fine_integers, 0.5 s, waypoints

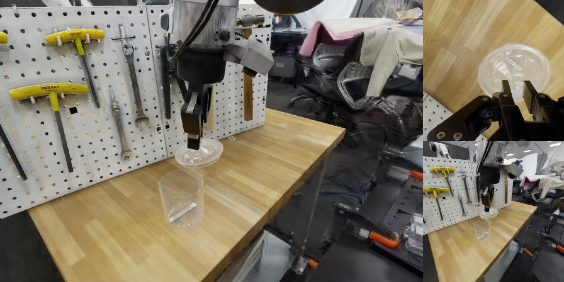R 423 301 188, 11 7 -99, -63 78 -2, 20. Camera 116 529 395, 66 -57 -49, -66 -75 -3
42345,30125,18834,-10060,28435,409,2035

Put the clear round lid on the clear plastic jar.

43454,32883,15834,-9665,28473,694,0
